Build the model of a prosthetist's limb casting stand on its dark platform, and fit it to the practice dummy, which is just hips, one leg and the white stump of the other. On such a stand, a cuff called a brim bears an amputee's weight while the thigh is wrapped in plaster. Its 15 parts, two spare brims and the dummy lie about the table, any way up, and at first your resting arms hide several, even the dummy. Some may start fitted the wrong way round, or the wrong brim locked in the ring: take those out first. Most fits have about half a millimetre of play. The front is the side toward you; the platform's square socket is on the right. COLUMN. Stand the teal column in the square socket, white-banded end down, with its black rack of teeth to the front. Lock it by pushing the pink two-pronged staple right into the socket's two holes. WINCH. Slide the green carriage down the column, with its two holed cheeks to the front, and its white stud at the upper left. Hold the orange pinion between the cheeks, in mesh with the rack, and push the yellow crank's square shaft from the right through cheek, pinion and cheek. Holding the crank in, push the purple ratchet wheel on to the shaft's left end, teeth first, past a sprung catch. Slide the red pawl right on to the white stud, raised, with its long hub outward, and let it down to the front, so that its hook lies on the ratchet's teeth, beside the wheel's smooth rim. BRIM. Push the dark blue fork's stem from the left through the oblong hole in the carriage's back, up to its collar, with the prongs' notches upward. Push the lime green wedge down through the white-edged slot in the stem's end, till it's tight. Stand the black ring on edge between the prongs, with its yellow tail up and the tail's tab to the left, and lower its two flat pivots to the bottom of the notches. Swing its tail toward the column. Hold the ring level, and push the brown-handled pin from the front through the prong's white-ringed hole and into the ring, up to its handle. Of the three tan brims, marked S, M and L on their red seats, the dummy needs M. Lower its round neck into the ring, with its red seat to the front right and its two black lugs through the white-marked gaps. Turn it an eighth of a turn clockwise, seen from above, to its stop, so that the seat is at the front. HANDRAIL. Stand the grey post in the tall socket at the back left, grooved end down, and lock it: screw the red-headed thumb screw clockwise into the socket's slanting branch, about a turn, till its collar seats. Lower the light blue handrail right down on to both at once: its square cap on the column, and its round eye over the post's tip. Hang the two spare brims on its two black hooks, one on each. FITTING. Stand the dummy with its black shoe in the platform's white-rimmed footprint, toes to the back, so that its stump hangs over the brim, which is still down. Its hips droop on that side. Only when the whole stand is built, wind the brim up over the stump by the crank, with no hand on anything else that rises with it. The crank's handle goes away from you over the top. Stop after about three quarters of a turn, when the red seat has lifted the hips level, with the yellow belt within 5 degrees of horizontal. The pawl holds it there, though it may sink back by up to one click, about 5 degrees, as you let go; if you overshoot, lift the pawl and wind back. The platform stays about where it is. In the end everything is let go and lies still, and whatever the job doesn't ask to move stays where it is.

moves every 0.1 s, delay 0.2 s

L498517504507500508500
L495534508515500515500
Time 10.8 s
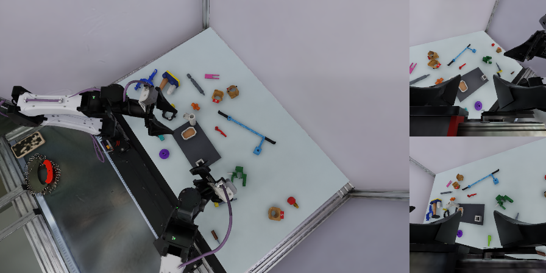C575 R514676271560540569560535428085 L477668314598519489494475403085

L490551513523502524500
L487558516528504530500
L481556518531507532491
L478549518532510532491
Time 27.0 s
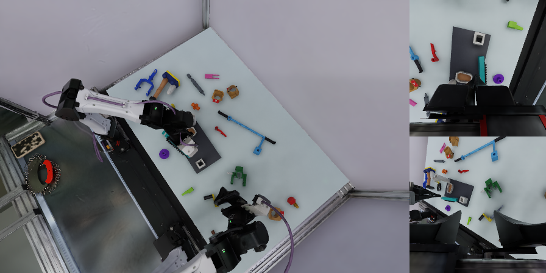C575 R529693251519560577573544448085 L483711301541582460429501429000

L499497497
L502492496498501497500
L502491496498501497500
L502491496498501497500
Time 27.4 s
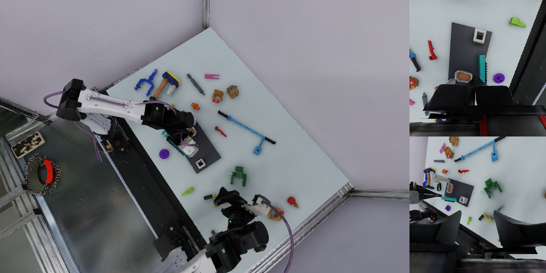C575 R529693251519560577573544448085 L481713302538585463430500428000

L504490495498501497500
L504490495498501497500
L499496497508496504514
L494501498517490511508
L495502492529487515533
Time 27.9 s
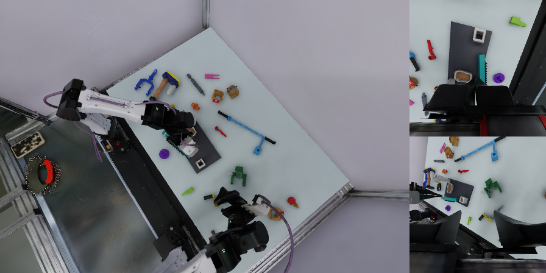C575 R529693251519560577573544448085 L481714303538585464430500428000

L496505486537485516524
L500510483538486512520
L503511483536488506500
L507517491525491502500
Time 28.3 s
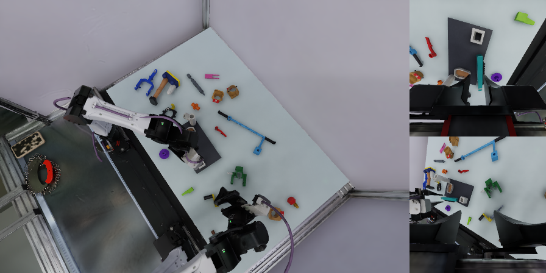C575 R529693251519560577573544448085 L482714296530594486433510427033

L511521497516493499500
L509521507509494499500
L508519509506495499500
L506512507503496499500
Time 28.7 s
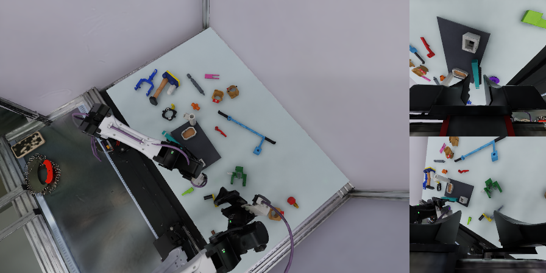C575 R529693251519560577573544448085 L482721289525597508434523429034

L504509506503496499500
L502508506503496500500
L501507506503496500500
L500507506503497500500
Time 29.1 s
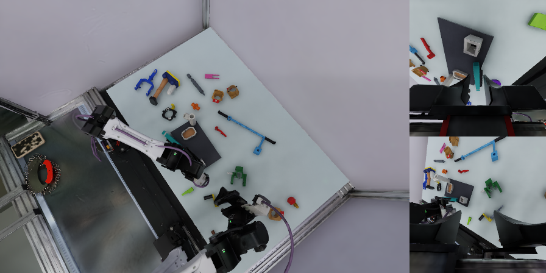C575 R529693251519560577573544448085 L484723289526596510435525429034

L500506506503497500500
L500506506503497500500
L500504504502498500500
L500502503
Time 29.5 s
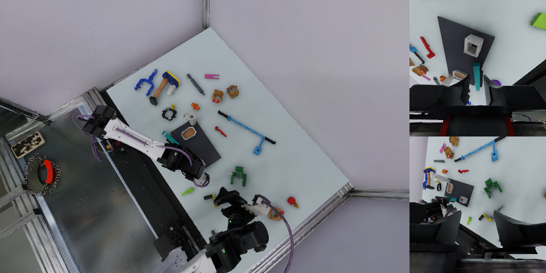C575 R529693251519560577573544448085 L484724290526596511436526428034

hold
hold
hold
hold
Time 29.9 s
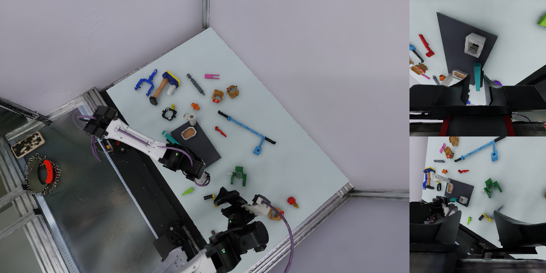C575 R529693251519560577573544448085 L484725291526596513437527427034

hold
L499509503501499501500
L498519508503498501500
L500525509503498501500
L504528508
L508523504
L509517501
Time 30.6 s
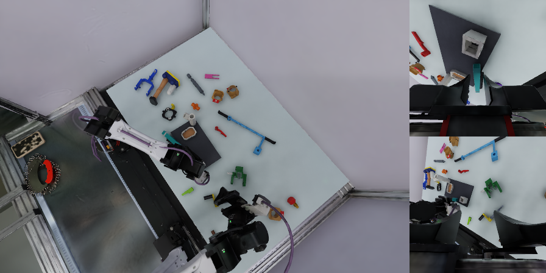C575 R529693251519560577573544448085 L483729293524596516437528427034

L507509500
L505505499
L503503500
L502502500
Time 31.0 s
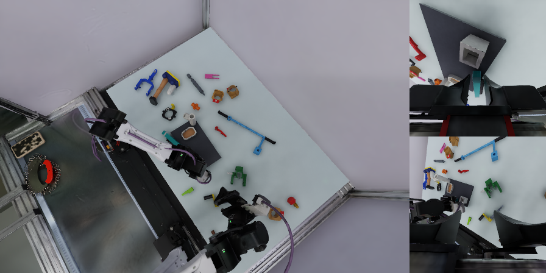C575 R529693251519560577573544448085 L485734294524596516438528426034

L501502501
L500502501
L500502501500501501466
L500501500500501501466
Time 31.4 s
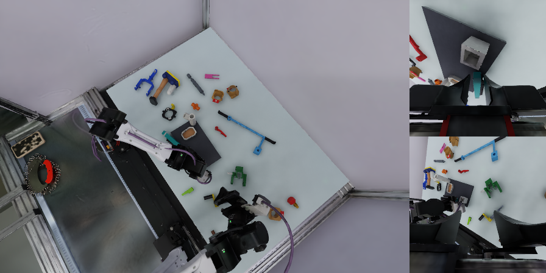C575 R529693251519560577573544448085 L485735294525596516439528426034

L500500500500501500478
L500500500500501500481
L500500500500501500481
L500500500500500500481
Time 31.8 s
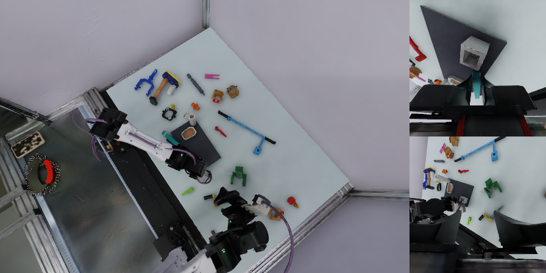C575 R529693251519560577573544448085 L485735294524596516438528426020

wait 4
L500493500
L500485500
L500478500
L500471500
L501471499
L502475499
L501479499
L501480499
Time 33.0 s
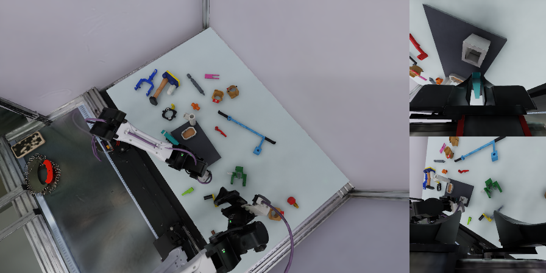C575 R529693251519560577573544448085 L485733294523596517438528427020

L502480498
L503480498499500497490
L503481498499500497490
L503484498499500497490
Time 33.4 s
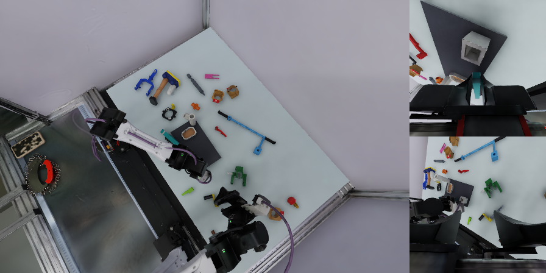C575 R529693251519560577573544448085 L484732295522596518437527427020

L502489499
L500496499
hold
L499504500
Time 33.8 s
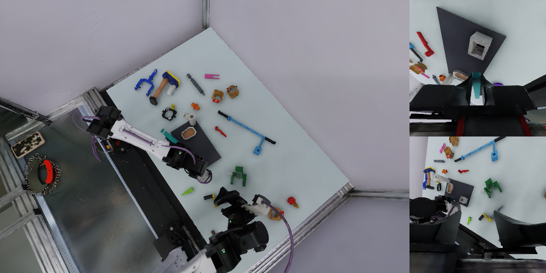C575 R529693251519560577573544448085 L485727294525596516438528427020

L500504500
L500503499
L500503499
L500503500
L500503500
L500503500
L500503500
L500503500
L500503500
L500503500
L500503500
L500503500
L500503500
L504489497493507495490
L509476495487513490490
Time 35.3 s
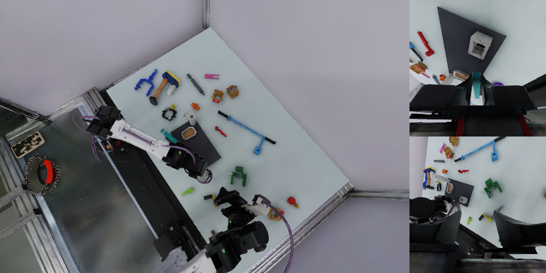C575 R529693251519560577573544448085 L485727294525596516438528427020

L509452495478520483490
L511426495470524476490
L514410492465524470490
L515408487463524468490
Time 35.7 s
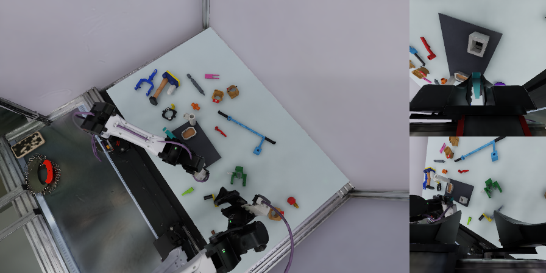C575 R529693251519560577573544448085 L485723295531595505433526430020

L516418479462523471490
L516428475462522473490
L519434473462519476490
L520435472462517476490
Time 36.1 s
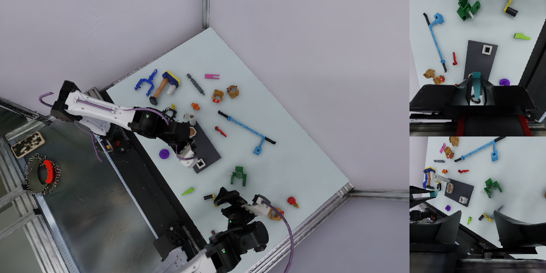C575 R529693251519560577573544448085 L489697296555578471431524432020

L520435472464516477490
L519436473465514478490
L515441475467514480490
L512445477469514481490
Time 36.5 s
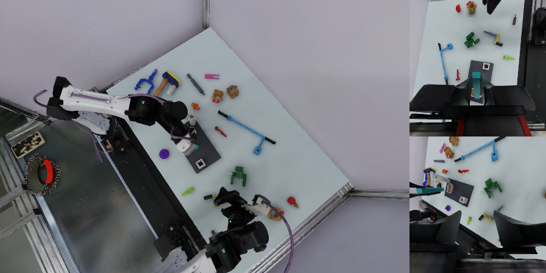C575 R529693251519560577573544448085 L496685293563556446428515432020

L508452478472514483490
L505456480475514484490
L502463481477514486490
L499470483479514487490
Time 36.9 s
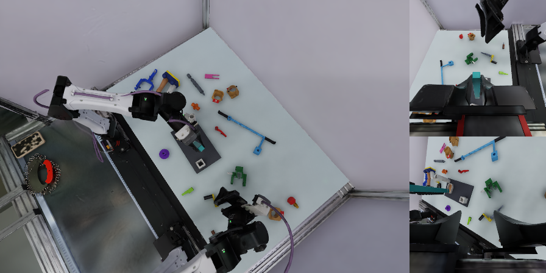C575 R529693251519560577573544448085 L501676289565532431426507433020

L497478485482514488490
L494483487484513488490
L491490488486513488490
L489495489488512488490
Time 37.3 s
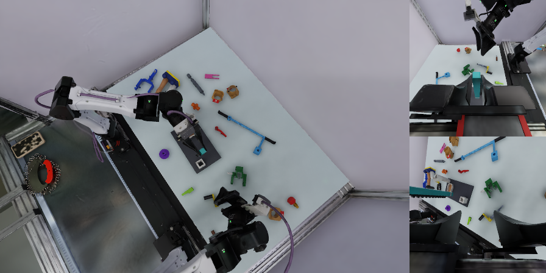C575 R529693251519560577573544448085 L502671285562514423422501437020

L490505491491510490490
L491513494494508492490
L493515496496507495490
L494516497498506497490
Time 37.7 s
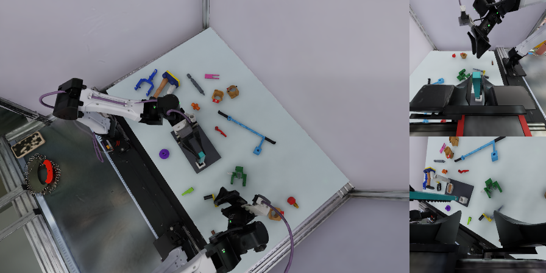C575 R529693251519560577573544448085 L501675283558503419419498442020

L495506498499505496490
L494500499499505496490
L494495499499504496490
L494494499499504496490
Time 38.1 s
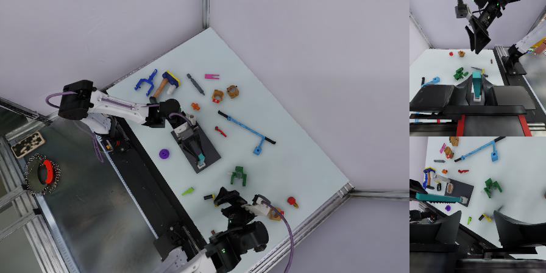C575 R529693251519560577573544448085 L500682282557502418418496443020

L494495500499504496490
L494496499499504497490
L495496500500504497490
L497497500500503498490
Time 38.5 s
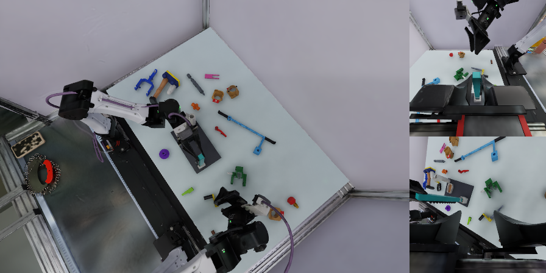C575 R529693251519560577573544448085 L500681282556501417417497444020

L498498500
hold
hold
hold
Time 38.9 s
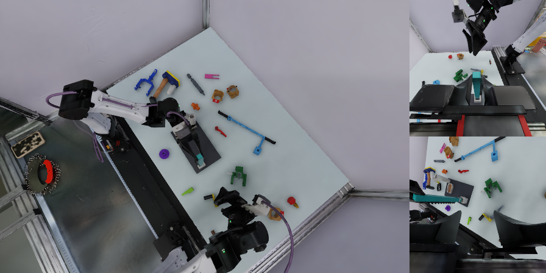C575 R529693251519560577573544448085 L499680282553499415415499447020

hold
L501503499
L500506499500498500490
L500507499
L501508499
L502506499
L503506499
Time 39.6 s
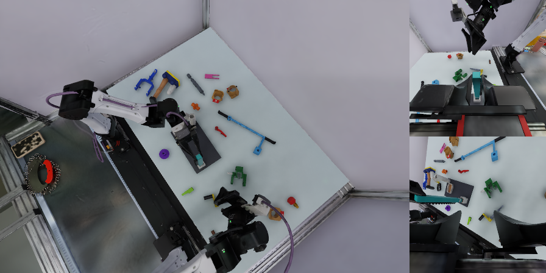C575 R529693251519560577573544448085 L498681282553499415415499447020

L503507499
L503508499
L503506499
L502504499
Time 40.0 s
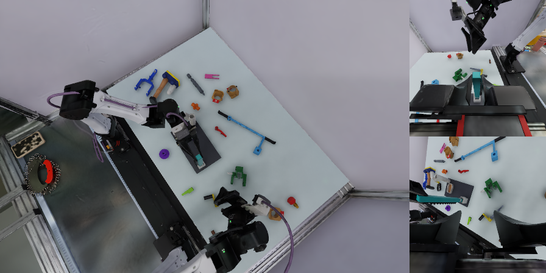C575 R529693251519560577573544448085 L498682282553499415415499447020

L502502499
L502502499
L502502499
L502502499
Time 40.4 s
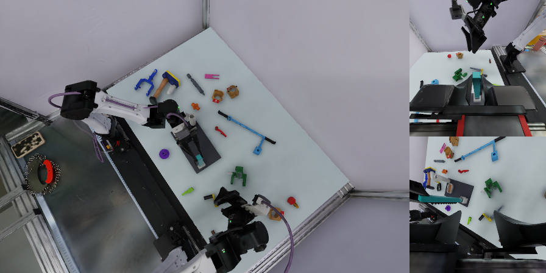C575 R529693251519560577573544448085 L498683282553499415415499447020

L501502499
L501501500
hold
hold
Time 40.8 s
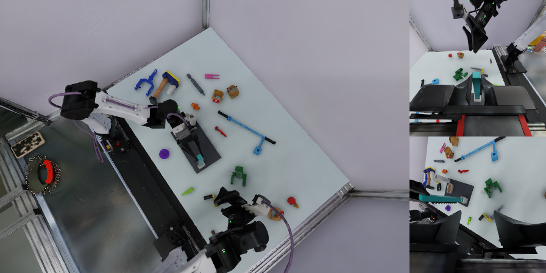C575 R529693251519560577573544448085 L499684282554499416416499446020

hold
L500504499500500501490
L500508499
L500512499
L500516499
L500518499
L499515499
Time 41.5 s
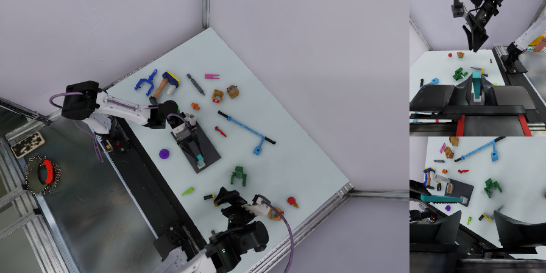C575 R529693251519560577573544448085 L499686282555499416416498445020

L498513499
L498516499
L498520499501500503490
L497520499501500505490
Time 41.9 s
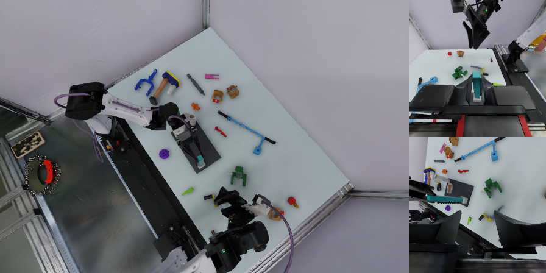C575 R529693251519560577573544448085 L499689282555499417417498445020

L497514500501500505490
L497513500501500505490
L498509500501500503490
L499505500501500501490
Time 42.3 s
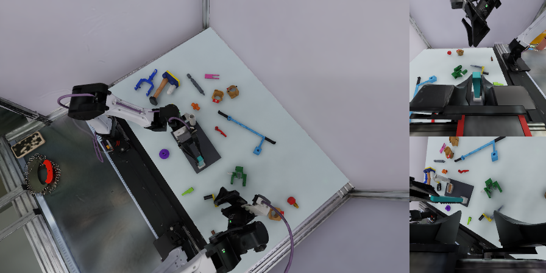C575 R529693251519560577573544448085 L499691282555499417417499445020

L499505500
L499505500
L499505500
L499505500
L499505500
L499505500
L499505501
L499505500
L499505501
L499504501
L499504501501500502514
L500504501500500502512
L500504501500500502511
hold
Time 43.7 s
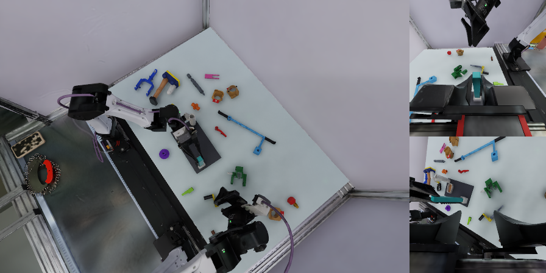C575 R529693251519560577573544448085 L499692282555499416416500445025

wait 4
L492500507499502501500
L484500516500503501500
L479502533500500502500
L476504548500496502500
L488509566502488504500
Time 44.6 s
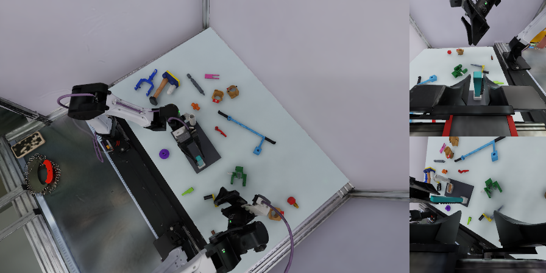C575 R529693251519560577573544448085 L498692284555499417417500445031

L503503575504482501500
L514495579506480498500
L519495580508479498500
L521495582509479498500
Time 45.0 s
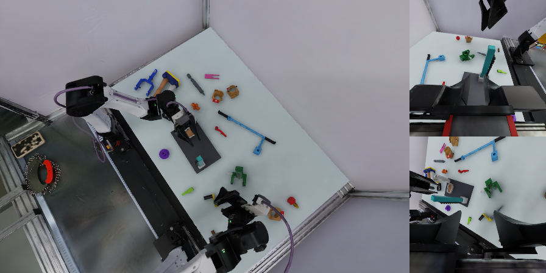C575 R529693251519560577573544448085 L495701304567507426427489433031

L524496585511479499500
L520503587511479501507
L515508588510479504507
L509509588510480505509
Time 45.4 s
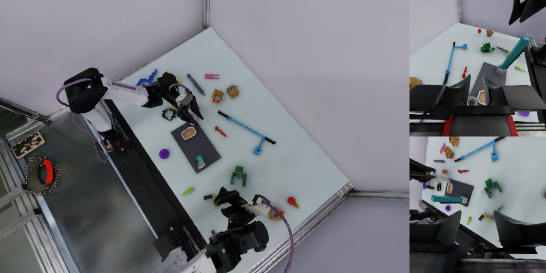C575 R529693251519560577573544448085 L499704329581514443444490418032

L505509588511481506500
L499510588511482506505
L494511587511483507500
L488513585511485508500
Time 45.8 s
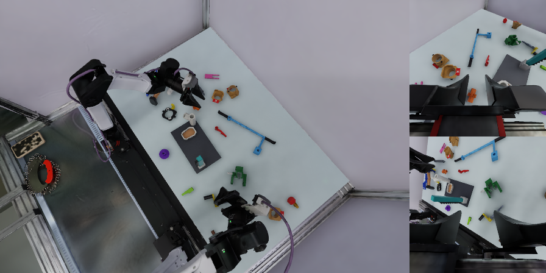C575 R529693251519560577573544448085 L501711355589526463464489407042

L484514585511486509500
L481515583511487510500
L477517581510488511500
L483519572510491510500
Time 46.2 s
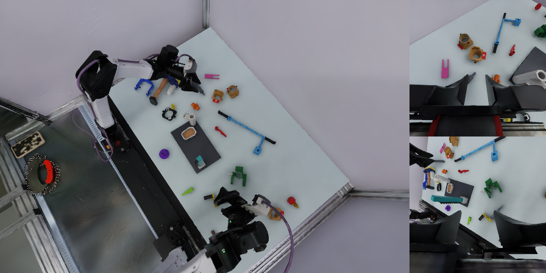C575 R529693251519560577573544448085 L496719379590539480482491402043

L490519564509494508500
L508514543508499504500
L523508526508502500500
L528500513507503497500
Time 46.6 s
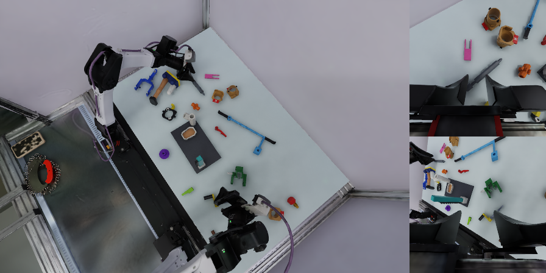C575 R529693251519560577573544448085 L490730399585551491494493400043

L528495509507503495500
L522491506506503495500
L517485510507501494500
L513481513507500494500
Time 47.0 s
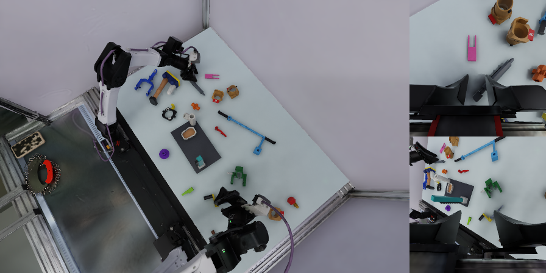C575 R529693251519560577573544448085 L494736401583555490493493401043

L512482513507500494500
L512481513507500494500
L512481513507500494500
L512482512506500494500
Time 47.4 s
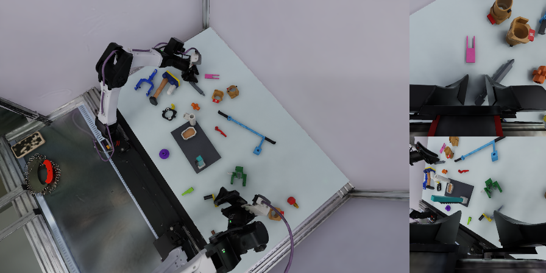C575 R529693251519560577573544448085 L495737401583555490492493401043

L510485509505501495500
L506490505503501496500
L503496500
L500499498
